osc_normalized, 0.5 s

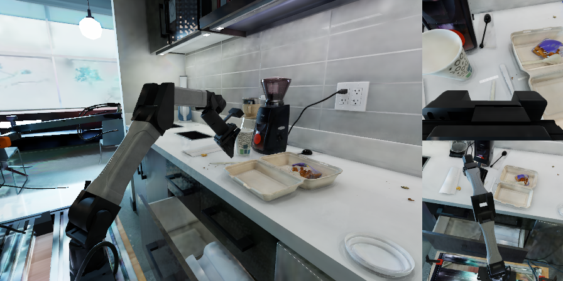R 525 173 38, 60 -25 -76, -36 -93 2, 30. Camera -1 -460 287, 55 80 -23, 82 -57 -1

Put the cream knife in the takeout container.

[-0.005, 0.000, -0.001, 0.000, 0.000, 0.000, 0.18]
